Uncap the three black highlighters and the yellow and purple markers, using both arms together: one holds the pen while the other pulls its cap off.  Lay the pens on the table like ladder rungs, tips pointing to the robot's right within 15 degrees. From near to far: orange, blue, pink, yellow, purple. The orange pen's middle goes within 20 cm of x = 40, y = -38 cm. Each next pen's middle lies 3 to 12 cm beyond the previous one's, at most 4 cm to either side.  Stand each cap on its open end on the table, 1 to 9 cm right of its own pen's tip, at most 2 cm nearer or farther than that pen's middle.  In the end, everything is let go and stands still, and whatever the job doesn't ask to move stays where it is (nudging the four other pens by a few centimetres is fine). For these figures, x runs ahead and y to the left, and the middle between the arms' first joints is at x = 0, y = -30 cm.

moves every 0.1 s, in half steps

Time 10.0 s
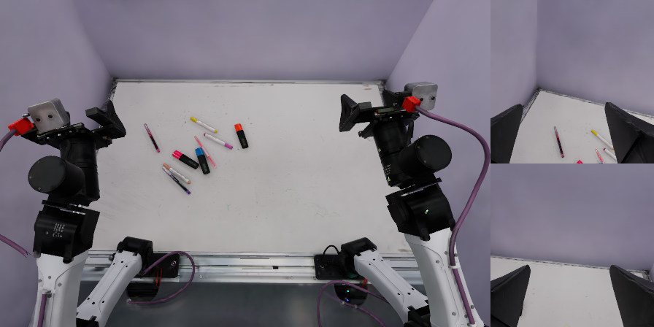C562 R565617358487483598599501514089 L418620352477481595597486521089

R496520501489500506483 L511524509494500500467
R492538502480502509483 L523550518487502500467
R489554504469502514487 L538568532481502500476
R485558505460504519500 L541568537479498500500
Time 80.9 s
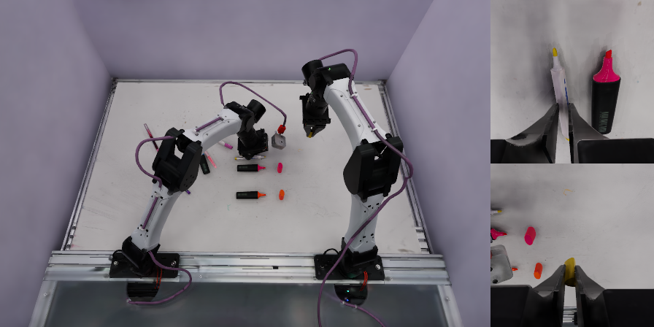C562 R554696390502598519600499498012 L506734389535594499496500400011

L504498505501500497521
L503498503501500497519
L503498503
L503498503
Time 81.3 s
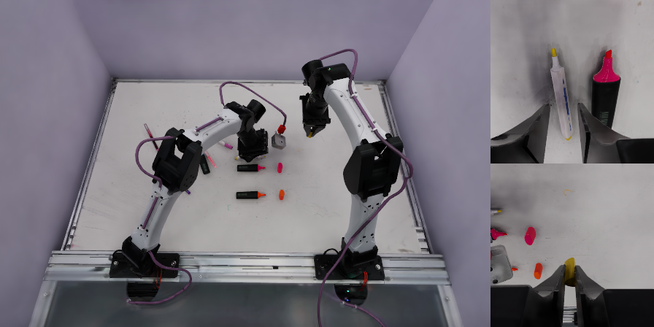C562 R554696390502598519600499498012 L506734389535594499496500400030

L503498503
L503498503
L503498503
hold
hold
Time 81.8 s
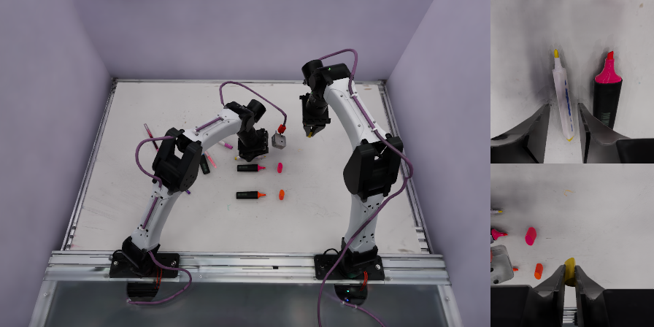C562 R554696390501598519600499498012 L507734389536593499496501400030

hold
L499496498
L499494498
L499478498
L499462498
L493438498
L489416497
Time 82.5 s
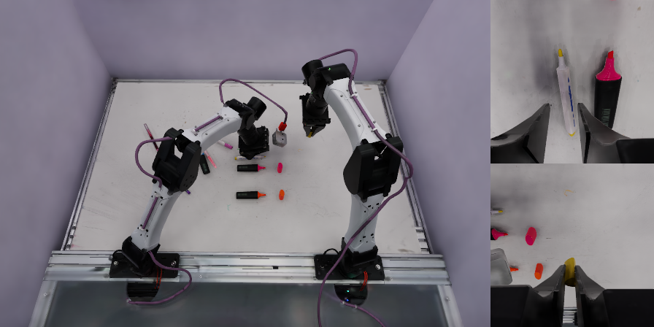C562 R554696390501598519600499498012 L507730390536593500496502400030

L463424508501510502512
L439432520504520501512
R491512499 L417450535507528502509
R483524499 L405462545507532502500
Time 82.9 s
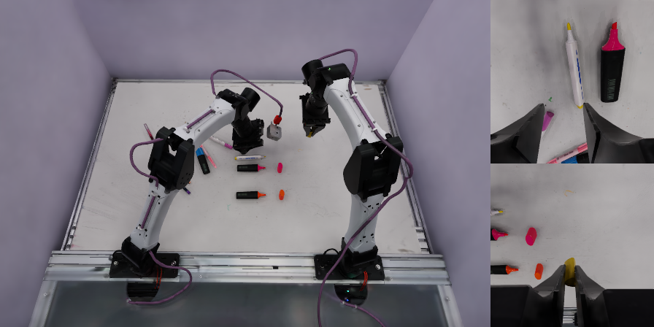C562 R553696390501598520600500498012 L500724394535594500491503400042

R475534500 L406468547508536499500
R479536494 L438472529506532498500
R472548492 L442482523504536499500
R462558493 L441486525506538498500
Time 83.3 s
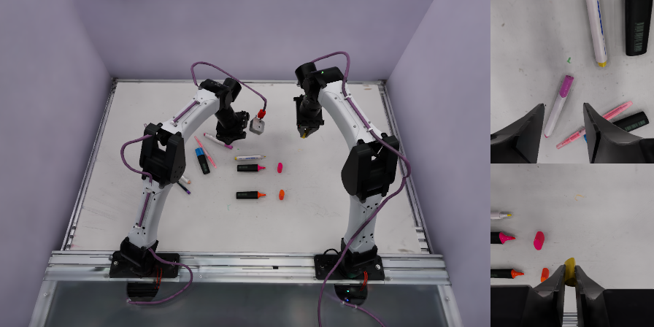C562 R549699391500598521600501499012 L489721401535594500480508402042

R454568494 L435490534505540496500
R450580495 L431504533503540497500
R453586498 L435512527503542497500
R460584500499504496490 L452526515500542500500
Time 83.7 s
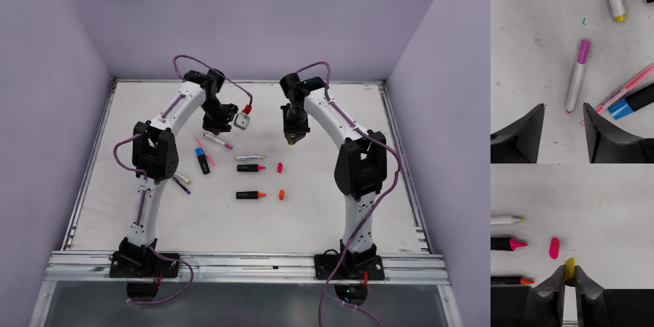C562 R539709390499598519600501500012 L479717408536593502466515407042

R471586501501506496490 L469538502497540499500
R479584500501506496490 L480540498496534499500
R489580499503506495490 L486538494495528497500
R494570502502504493490 L485536492493522498500
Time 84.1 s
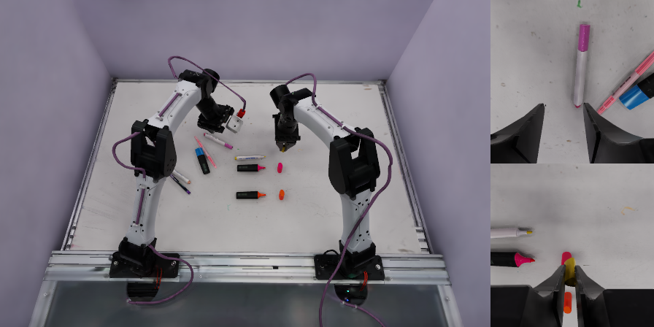C562 R535720390498598519600502500012 L477719410536593500454518413042

R500554500502504493490 L486538490491516499500
R504546501502504493490 L489538487489512499500
R510542497500504494490 L493538483487508500500
R513542494500504494490 L494536481487506500500
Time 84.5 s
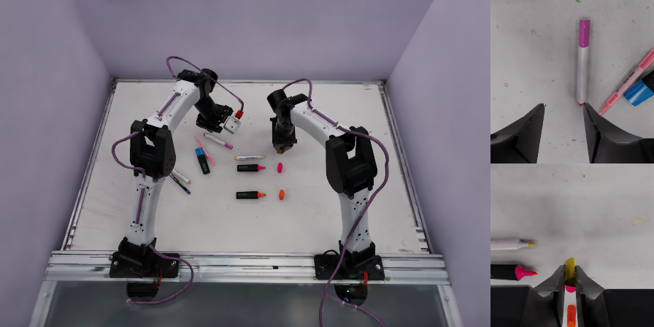C562 R533725391498598521600502499012 L476719411537593500451519415042

R514540491498504492490 L494536481487506500500
R515540489498502492490 L492534482487506500500
R514538491498502492490 L493530483490504501500
R515536489498502492490 L494522487492502501500
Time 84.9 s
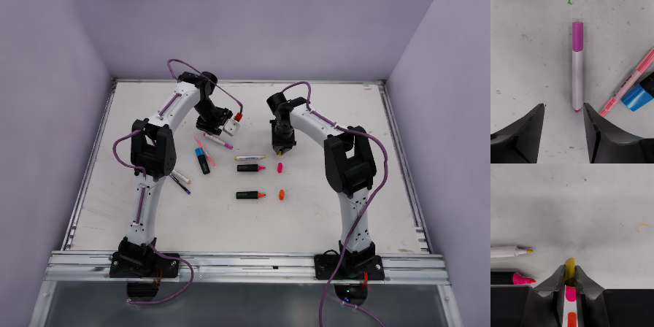C562 R533728391498598521600503499012 L475723410537593496449516416042

R515534489498502492490 L495510491
R515530489498502492490
R515526489495502491490
R515522487495502491490
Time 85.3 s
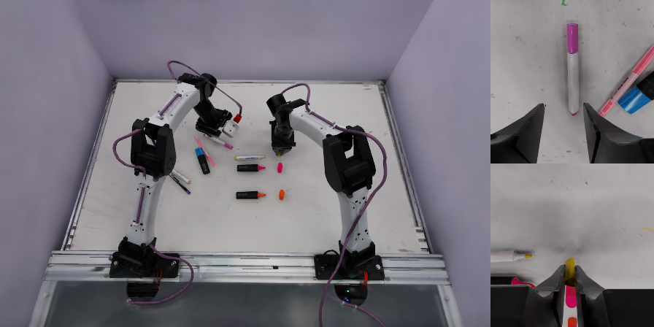C562 R533730391497598521600503499012 L475724409537593494448515416042

R517522486495502491490
R517516488498502492490
R515514489498502492490
R515512487498502492490
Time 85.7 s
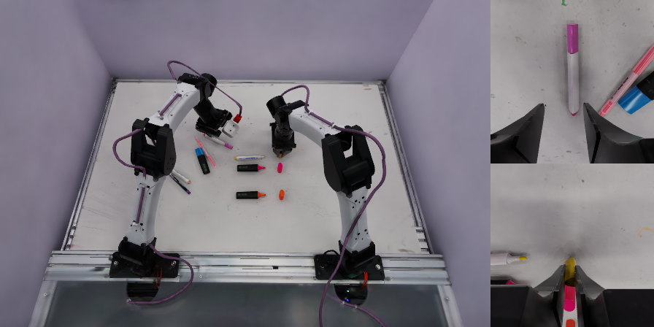C562 R534732391499598520600501499012 L475724409537593494448515416042

R510506492
R506504494
hold
hold
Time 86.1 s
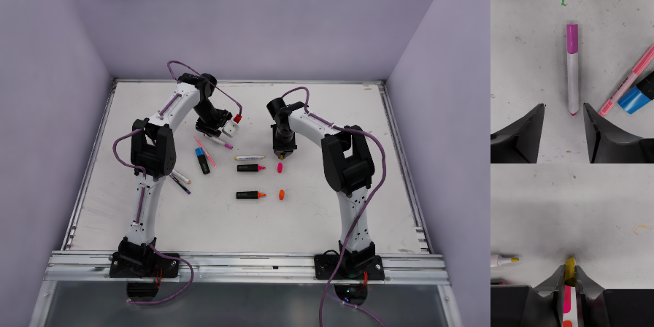C562 R535733390502598519600499498012 L475724409537593494448515416042

hold
R498496501
R498496501
R498496501
R498496501
R498496501
R499496503
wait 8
R499496503501500502514 L498502501500500500494
R498496501501500502506 L496506501500498500494
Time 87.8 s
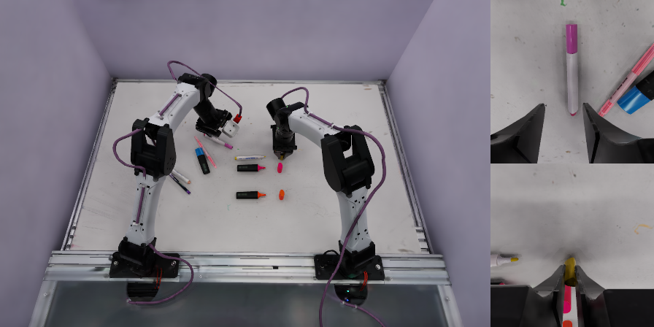C562 R535733390502598519600498498016 L475724409537593494448515416039

R498496501501500502517 L496520501
R498496501501500502508 L495530504
R498498501501500502508 L498522507
R498498501501500502518 L502516514508498498500
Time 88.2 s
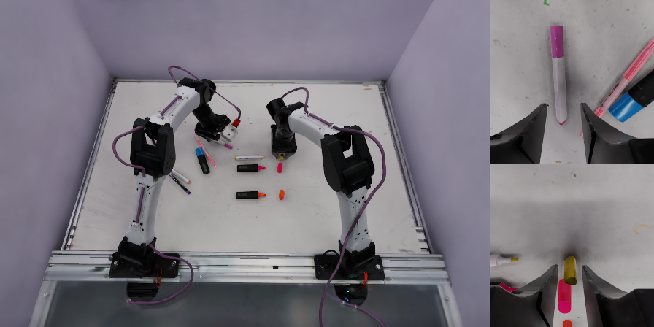C562 R535733390502598519600498498030 L473729407536593491449511415036

R498498501501500502517 L506512517508498498500
R498498501501500502513 L507514515508498498500
L507508517508500498500
L507512515508498498500
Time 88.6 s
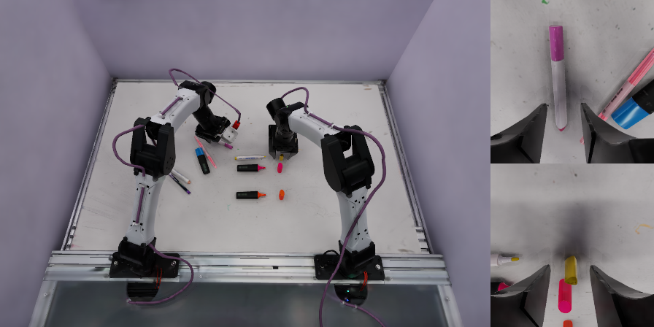C562 R535733390501598519600499498045 L473732407536593491449512415036

L507512515506498498500
L506514513
L504510513
L506512511
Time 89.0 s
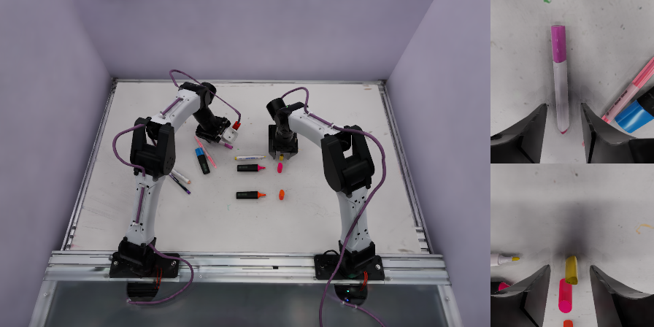C562 R535733389501598519600499498045 L474733408536593492449513415036

L505512509
L505508509
L505506509
L505506509
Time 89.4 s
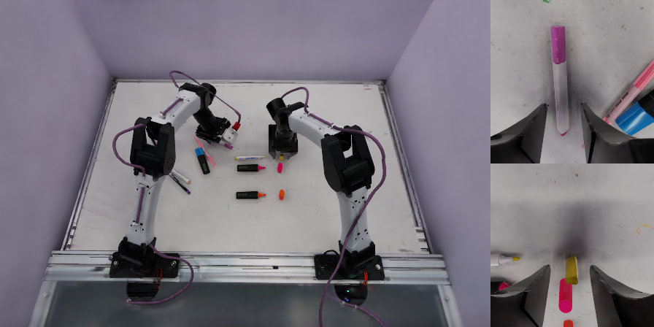C562 R534732390501598519600499498045 L474734408536593493449513415036

L504506507
L504504507
L501504504
L501504502
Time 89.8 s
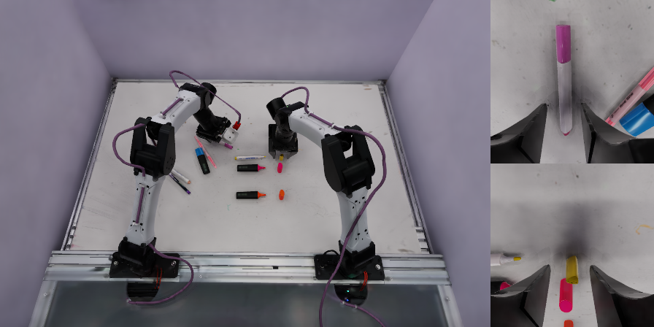C562 R534732390501598520600499498045 L474734409537593494450515415036

L500504500
L500504500
L500504500
L500504500
L500504500
L500504500
L500504500
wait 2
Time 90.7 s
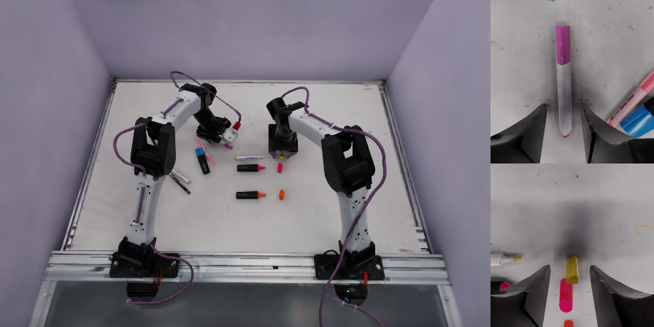C562 R534732390501598520600499498045 L474734409537593494450514415036

hold
hold
L501496502
R502496499 L501498502502502499464
R502492499 L501502502502502499464
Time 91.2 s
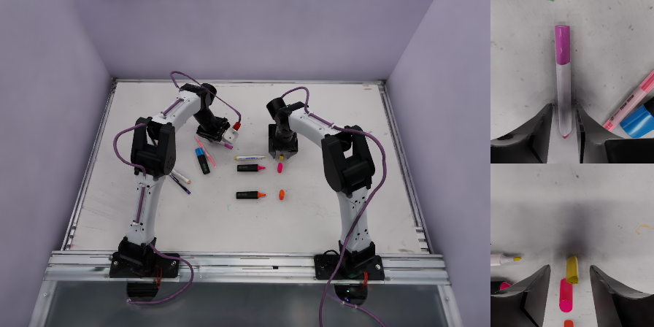C562 R534732390501598520600499498045 L474735409537593494450514415018

R502478499 L501502502502502499476
R501466497 L500502500502502499488
R501444497 L500492500502502499488
R499426503 L500482500502502499488
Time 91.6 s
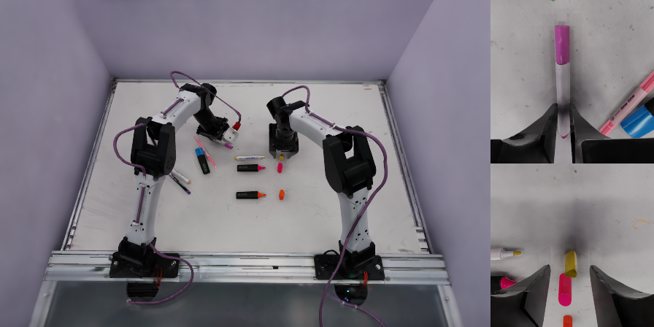C562 R535729389501598519600499498045 L474735409537593494450514415013

R500414506501500510526 L500454500
R502414506502500520526 L501426502
R506420500500500534520 L519412494496494493490
R511424503499500542500 L534416481487488487490
